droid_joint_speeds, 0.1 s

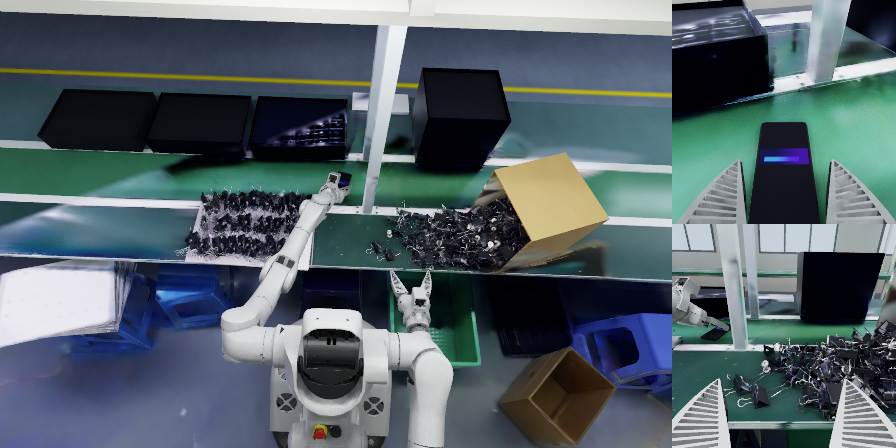R joints -129 4 9 -163 4 -16 6, 332 -266 169, 93 -1 -38, -1 -100 2, 119. L joints 9 -6 22 -53 -14 43 6, 800 -2 29, 74 -22 -64, -28 -96 0, 86. Camera -164 -5 1422, 48 1 -88, 4 -100 1

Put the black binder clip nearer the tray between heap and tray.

[0.00, 0.00, 0.00, 0.00, 0.00, 0.00, 0.00, 0.01, 0.45, 0.26, 0.01, -1.39, -0.07, 0.92, -0.05, 0.27]
